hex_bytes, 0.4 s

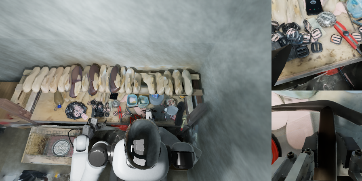R 129 1285 465, 10 81 58, 99 -15 3, 27. L -290 1173 395, 25 57 78, 95 -1 -30, 98. Camera 1340, 0 87 49, 100 0 0

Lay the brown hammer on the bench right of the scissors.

7078409318037F57FCFFF800800800800800800000
